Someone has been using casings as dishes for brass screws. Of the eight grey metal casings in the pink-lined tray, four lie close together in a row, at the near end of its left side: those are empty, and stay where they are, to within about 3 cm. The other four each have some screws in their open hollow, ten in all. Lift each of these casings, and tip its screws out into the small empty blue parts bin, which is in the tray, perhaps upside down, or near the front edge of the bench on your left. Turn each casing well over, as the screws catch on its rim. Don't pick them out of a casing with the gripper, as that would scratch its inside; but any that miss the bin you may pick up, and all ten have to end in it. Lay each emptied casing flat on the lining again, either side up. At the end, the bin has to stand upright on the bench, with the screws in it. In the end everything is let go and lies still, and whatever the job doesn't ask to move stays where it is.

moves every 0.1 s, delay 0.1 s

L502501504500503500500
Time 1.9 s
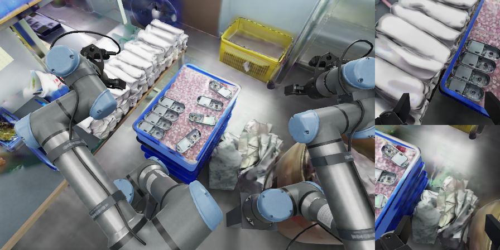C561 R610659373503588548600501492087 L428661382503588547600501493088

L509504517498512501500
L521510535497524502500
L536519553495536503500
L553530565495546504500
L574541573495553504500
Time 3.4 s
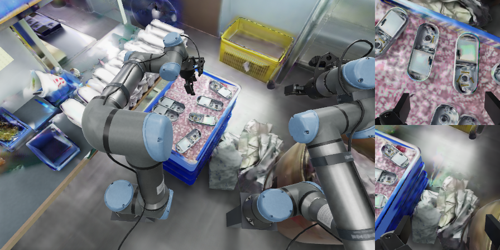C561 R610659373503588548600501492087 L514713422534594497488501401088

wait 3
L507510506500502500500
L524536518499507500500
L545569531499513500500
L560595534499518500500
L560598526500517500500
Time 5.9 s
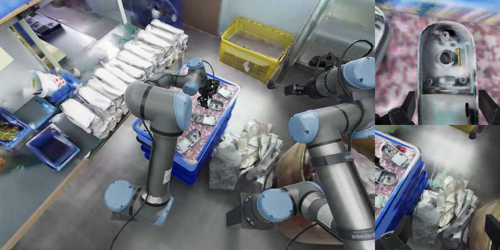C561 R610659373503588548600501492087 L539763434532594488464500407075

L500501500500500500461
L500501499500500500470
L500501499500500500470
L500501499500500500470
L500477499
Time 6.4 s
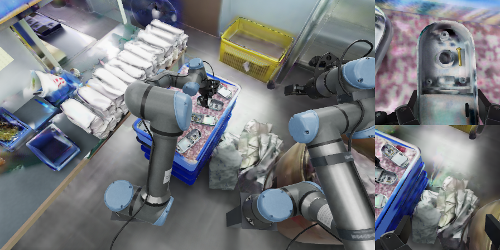C561 R610659373503588548600501492087 L539763434532594488464500407066

L500453499
L491438496501500504490
L482443492503500507490
L474450487504500510490
L474451486504500510490
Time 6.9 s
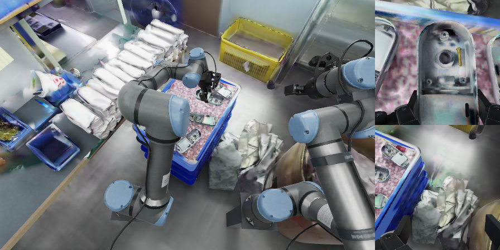C561 R610659373503588548600501492087 L534742431525596490464500407066

L474450487504500511490
L475450487504500510490
L475449487504500510490
L475449487504500510490
L474449487504500511490
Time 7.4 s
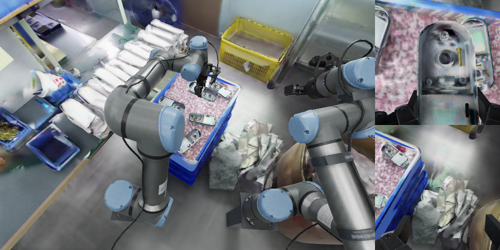C561 R610659373503588548600501492087 L522721425509600496464499407066

L474450487504500510490
L484467492502476507490
L493484497501453503490
L501498500501435500490
L500499500501436500490
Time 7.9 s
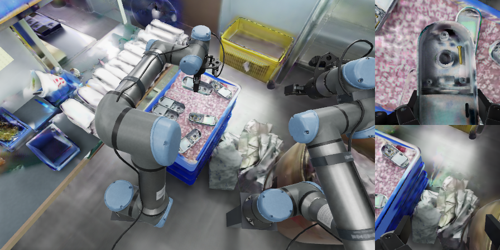C561 R610659373503588548600501492087 L515708422500600500509500400066

L500499500500459500490
L500497500500482500490
L500498500
hold
hold
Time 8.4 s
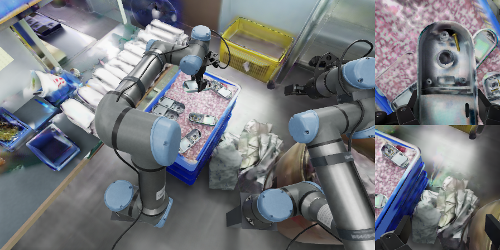C561 R610659373503588548600501492087 L515708422500600500544500410066

L491494501500497500490
L468479501500488499490
L436458499499474498490
L405439491498461498490
L386427478497451497490
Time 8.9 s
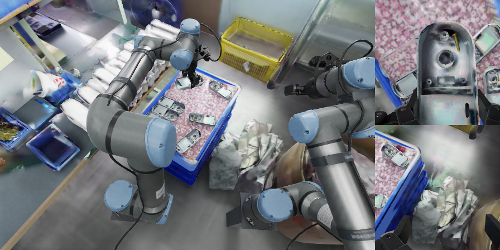C561 R610659373503588548600501492087 L496697422502600498566498425066

L378419461497444497490
L422446469499462498490
L427448457499461498490
L430447443498456497490
L412432417497440496490
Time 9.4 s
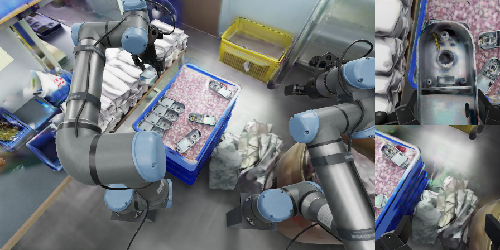C561 R610659373503588548600501492087 L453668405507600498599493488066

L437443417497445496490
L458455425497453497490
L476468441498464497490
L489481463499477499490
L496492484500490499490
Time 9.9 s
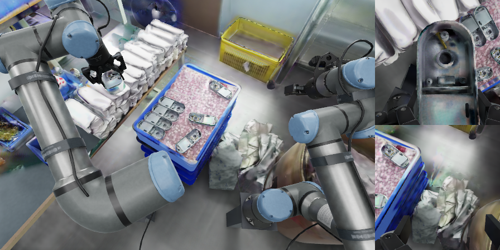C561 R610659373503588548600501492087 L433649376513599501584489553066

L500499496
hold
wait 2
L496501500500497500490
L485505501499490500490
L468512503499479499490
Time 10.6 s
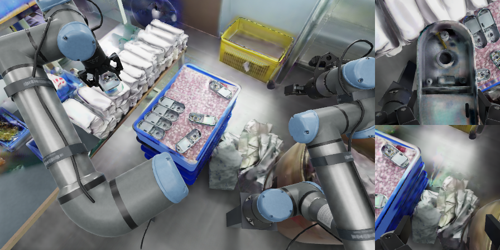C561 R610659373503588548600501492087 L431649375513599501580489558066

L451519503498468497490
L436525500498459496490
L425529493497451495490
L416532485497446495490
L412535475497442494490
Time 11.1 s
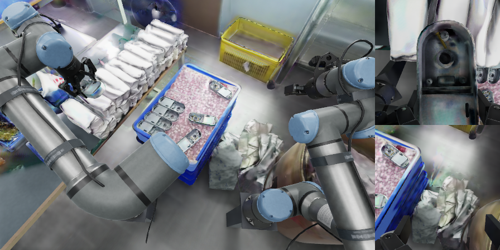C561 R610659373503588548600501492087 L403660374517598507528489595066

L412536466497441493490
L417537457498441492490
L424535451498444492490
L433533447499448493490
L444529448499453493490
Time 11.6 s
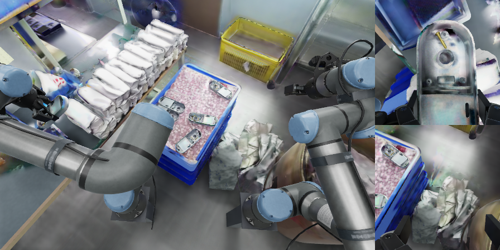C561 R610659373503588548600501492087 L366676356517597518442495581066

L457525453499460494490
L469519463499470495490
L481512476500482497490
L492505490500492499490
L498501498
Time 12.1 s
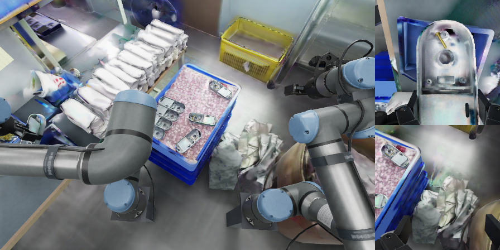C561 R610659373503588548600501492087 L352684341514596524413500550066

hold
hold
hold
L500500500507500496490
L501500501515500493490
L500499501520500490490
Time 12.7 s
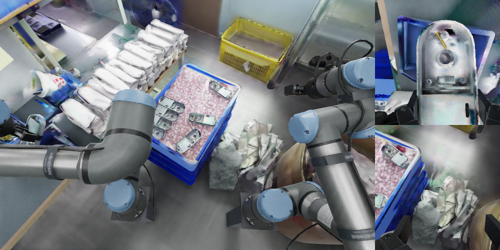C561 R610659373503588548600501492087 L353684342518594531413500550066

L500499502520500490490
L500499502519500489490
L501499502520500489490
L500498501520500490490
L500499501520500490490
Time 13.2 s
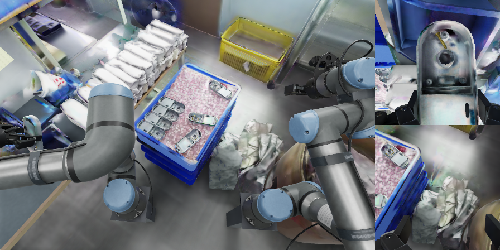C561 R610659373503588548600501492087 L353684342533575557413500550066

L500498501519500490490
L500498501519500489490
L500498500520500490490
L499499500520500490490
L500499501520500490490
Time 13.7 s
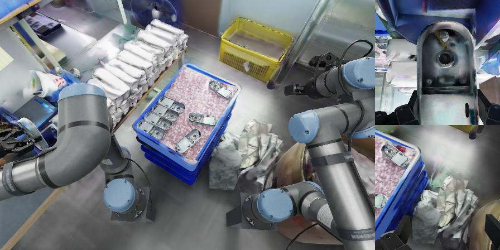C561 R610659373503588548600501492087 L353683343543549576413500550066

L500498501519500489490
L500498501520500489490
L499498500520500489490
L499498500520499490490
L500498500519499490490
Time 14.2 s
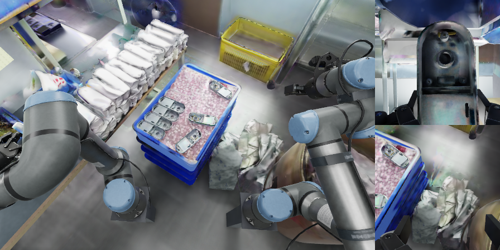C561 R610659373503588548600501492087 L353682343550516585413500550066

L500498500519500489490
L500499500520500489490
L499499500520500489490
L500498500520500490490
L500498500520500489490
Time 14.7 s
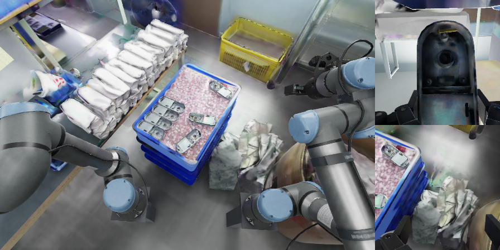C561 R610659373503588548600501492087 L353681343549481585413500550066

L500498499520500489490
L500499499512500493490
L500499500505500497490
hold
hold
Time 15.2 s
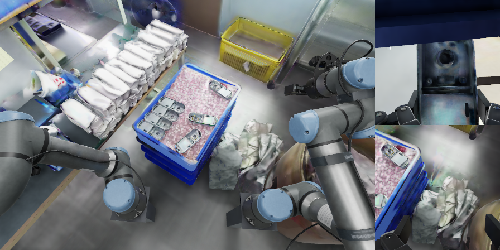C561 R610659373503588548600501492087 L353681343546463581413500550066

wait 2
L500482500493500504490
L500465500486500508490
L500451500480500511490
L500451500480500511490
L500451500479500511490
L500451500479500511490
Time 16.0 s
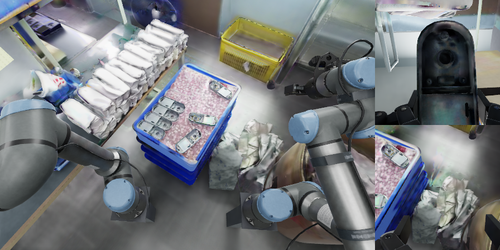C561 R610659373503588548600501492087 L353662343550492586413500550066

L500469500487500507490
L499487500495500503490
hold
hold
hold
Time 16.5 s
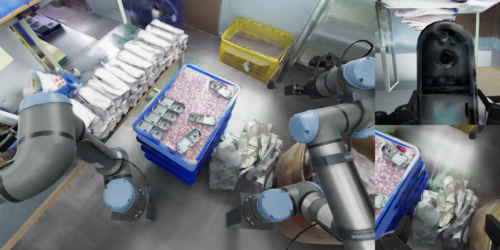C561 R610659373503588548600501492087 L353654343550505586413499550066

hold
L502500502500501501490
L508500509500504504490
L518500519501509509490
L530500530502514515490
L541500538503518519490
L551501543505523523490
L561501545508527526490
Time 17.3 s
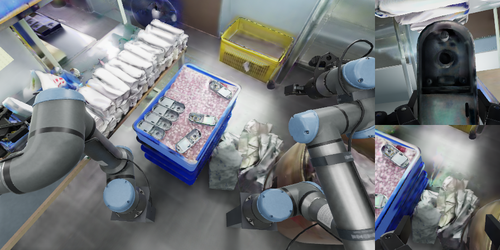C561 R610659373503588548600501492087 L367654356565515574429479567066

L570501544511532529490
L578501541514534530490
L585501536517538530490
L590501529520540530490
L592501521523543529490
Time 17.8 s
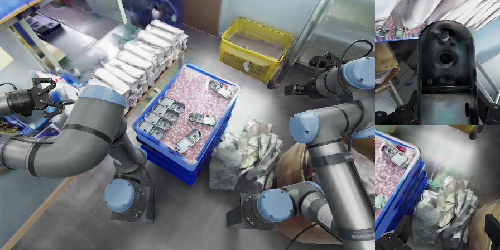C561 R610659373503588548600501492087 L403655373585536537490441580066

L592500513525544527490
L591500505526546524490
L589498497528546522490
L584498490528546520490
L578497484528545517490
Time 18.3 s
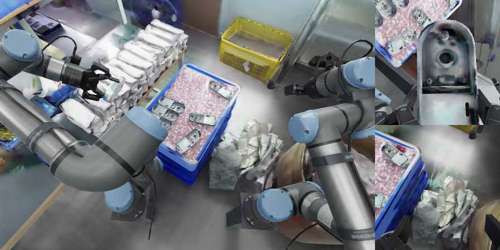C561 R610659373503588548600501492087 L444655373580560498558424530066

L572496480527544514490
L564495477526542511490
L557494475524539509490
L548494475521534507490
L539494477518529505490
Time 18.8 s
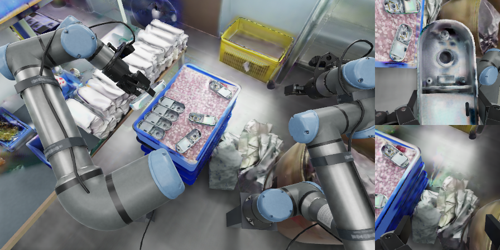C561 R610659373503588548600501492087 L472653362560577479566437459066

L530495481515524504490
L522496485511518503490
L513497491507511502490
L506498496503505501490
hold
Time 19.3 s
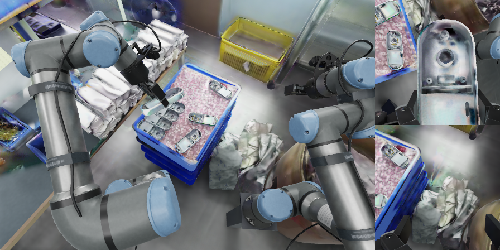C561 R610659373503588548600501492087 L481651356552582477554448434066

hold
hold
hold
L499502504
L498506513502503500490
L498513526504506500490
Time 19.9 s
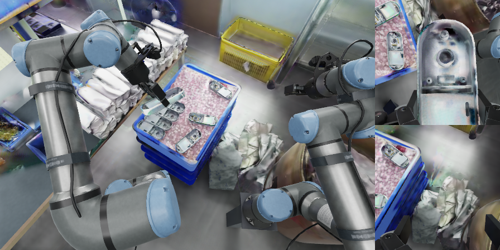C561 R610659373503588548600501492087 L481652357551583477554448433066

L498520541506510501490
L500528553507513501490
L504537564508516501490
L510546571510518501490
L518554576511519501490
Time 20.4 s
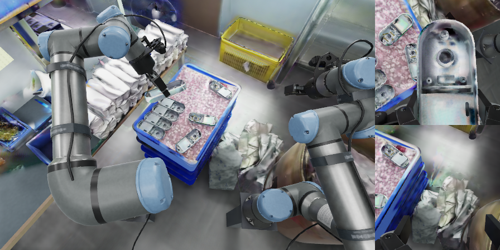C561 R610659373503588548600501492087 L483665382546586477539457418066

L526562578512521501490
L535571577512522501490
L543578574513523501490
L550582567512522501490
L556585559512522500490
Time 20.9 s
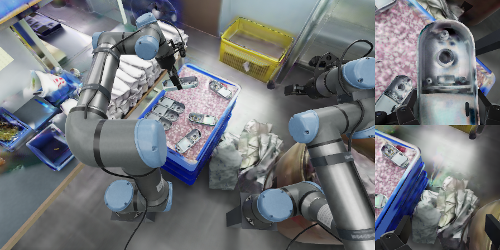C561 R610659373503588548600501492087 L499697415538591480508476403066

L560587549512522500490
L561586539512521500490
L559583529510520500490
L555576521509517499490
L549567514508516499490
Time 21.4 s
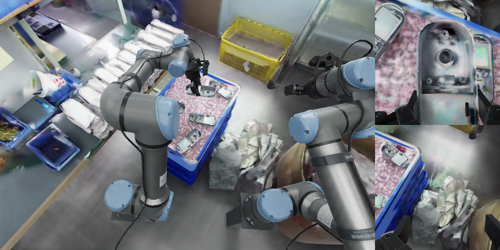C561 R610659373503588548600501492087 L526735432533593485477493403066

L541555508507512499490
L531542503505510500490
L519526501503505500490
L508512500501503500490
L502503500
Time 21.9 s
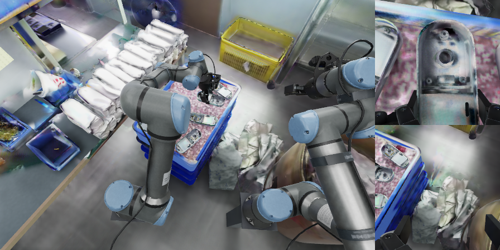C561 R610659373503588548600501492087 L539752434532594488465500406066

hold
hold
hold
L500507500
L500513500
L500517500
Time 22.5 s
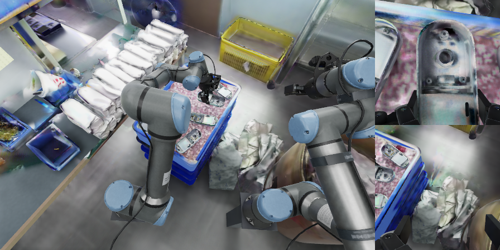C561 R610659373503588548600501492087 L539754434532594488464500407066

L500516499
L500516499
L500515500
L500513500
L500510500
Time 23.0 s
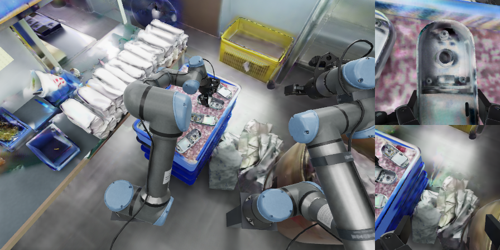C561 R610659373503588548600501492087 L539760434532594488464500407066

L500507499
L500504500500500500521
L500502500500500500521
L500501500500500500521
L500501500500500500516
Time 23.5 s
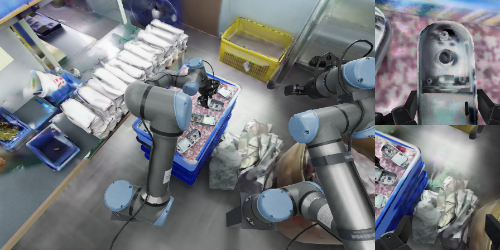C561 R610659373503588548600501492087 L539762433532594488464500407084

L500485500
L500469500
L500470500
L500484501
L500498500
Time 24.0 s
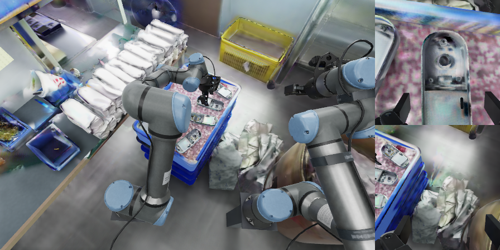C561 R610659373503588548600501492087 L539755433532594487464500407087

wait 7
L499500499500499500500
L495499495501496500500
L491499490501491500500
L486498483502487500500
L482498477502483500500
L478498470502479499500
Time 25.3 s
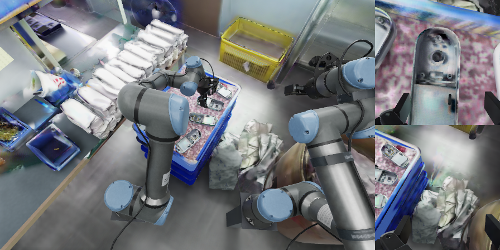C561 R610659373503588548600501492087 L535754428534594494478502403087

L475498464502476498500
L473498458502474497500
L472497452502473497500
L471497447502472496500
L472497443502472495500
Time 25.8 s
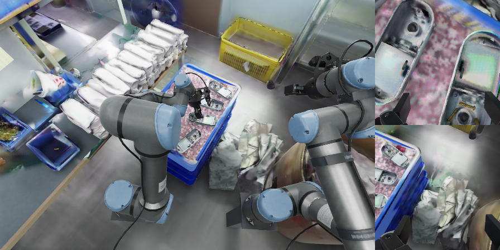C561 R610659373503588548600501492087 L522753409536592511518505402087

L473497441503473493500
L475498440502474493500
L477498442502476493500
L479498445501478493500
L482498451502481493500
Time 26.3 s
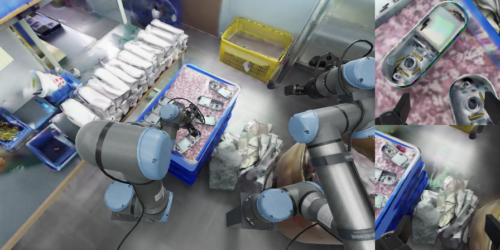C561 R610659373503588548600501492087 L511752382538588529555503417087

L486499458501484494500
L491499469501488495500
L494500481500493497500
L497500492500497499500
L499500498
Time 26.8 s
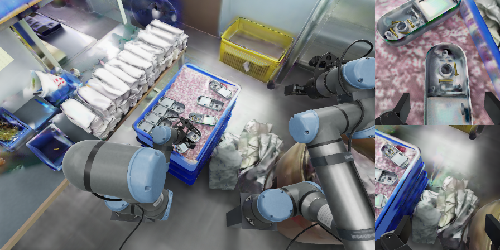C561 R610659373503588548600501492087 L506752369539585536569500427087

hold
hold
hold
L501506500
L502512499
L502514498
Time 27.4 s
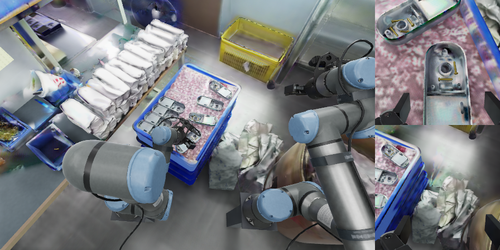C561 R610659373503588548600501492087 L506753369538585536569500427087

L501515498
L500515499
L500518499
L500515499
L500512499500500500488
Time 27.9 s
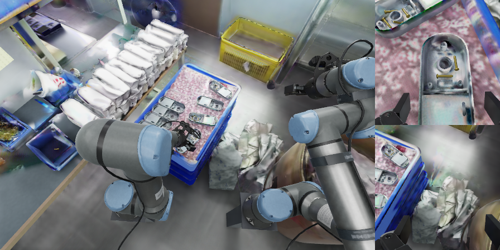C561 R610659373503588548600501492087 L506760369538585536569500427087

L500508499500500500488
L500506499500500500460
L500503500500500500460
L500501500500500500462
L500500499500500500470
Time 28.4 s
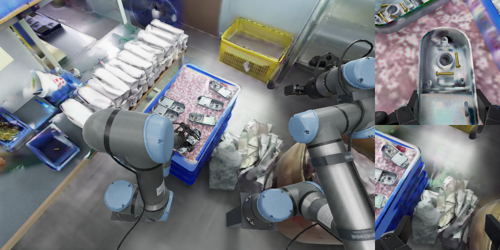C561 R610659373503588548600501492087 L506762369538585537569500427066

L500501499500500500470
L500500499500500500470
L500476500
L500452500
L490438499498500503490
L480446497495500506490
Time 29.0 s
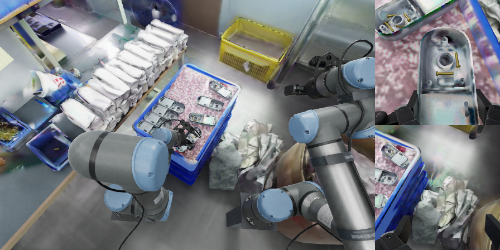C561 R610659373503588548600501492087 L506749368538586535569500427066

L472451495493500508490
L472451495493500508490
L471451494492500508490
L471451495492500508490
L471451495492500508490
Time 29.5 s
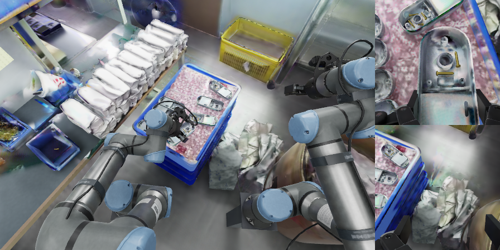C561 R610659373503588548600501492087 L493728366526594524569499427066

L472452495493500508490
L471452494493500508490
L471452494493501508490
L481468497492478501490
L492486499491455495490
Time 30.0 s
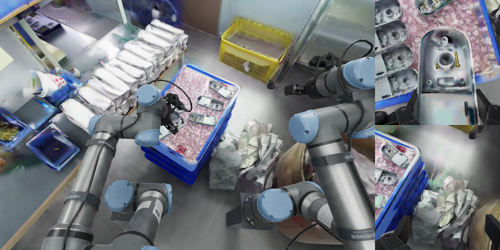C561 R610659373503588548600501492087 L480707364514598513571499430066

L500500501491436491490
L500499501491436491490
L500499501494459495490
L500499501498483498490
hold
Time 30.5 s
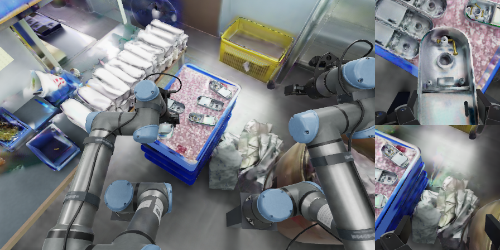C561 R610659373503588548600501492087 L480707364514598513599486499066

hold
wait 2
L497497501500497500490
L487491504499490499490
L473481508498480498490
L459471510496470496490
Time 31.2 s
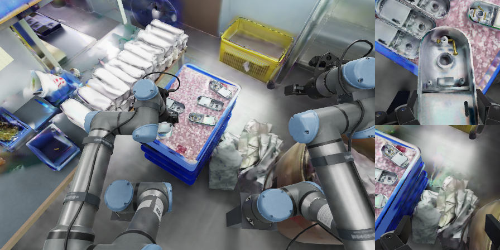C561 R610659373503588548600501492087 L476705365513598513598485509066

L449463508495462495490
L441457503495455494490
L437452496495450493490
L437449488495446493490
L441449481495444492490
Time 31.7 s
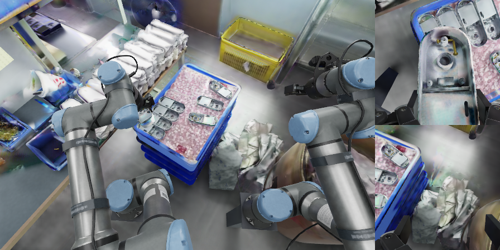C561 R610659373503588548600501492087 L451686366513598515567481572066

L449450475495445492490
L458453472496447491490
L467457471497450492490
L476464473498455493490
L484470477498463494490
